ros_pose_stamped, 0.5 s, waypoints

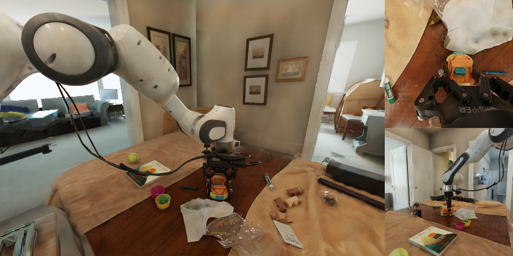R 683 -105 44, -2 1 -100, -69 72 3, 66. Camera 232 -455 476, 63 72 -29, 75 -66 -1
pose: {position: {x: 0.6825, y: -0.1052, z: 0.0438}, orientation: {x: 0.374, y: -0.927, z: -0.011, w: 0.008}}
gripper: {position: 0.0664}

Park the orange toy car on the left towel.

pose: {position: {x: 0.6862, y: -0.1078, z: 0.0438}, orientation: {x: 0.370, y: -0.929, z: -0.003, w: 0.001}}
gripper: {position: 0.0265}
